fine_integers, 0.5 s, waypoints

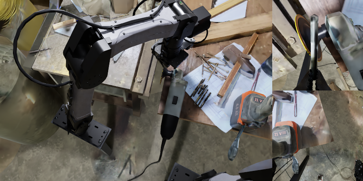R 273 -394 302, 44 2 -90, -1 -100 -2, 94. L 303 46 128, 0 2 -100, -30 -95 -2, 6. Camera -70 -31 801, 33 17 -93, 46 -89 0
27308,-39437,30214,-30408,220,-7095,9400,30303,4604,12845,-30877,4787,25,636

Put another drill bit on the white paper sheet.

27294,-39415,30230,-30402,217,-7096,9400,30653,-3704,11273,-31144,3184,55,0
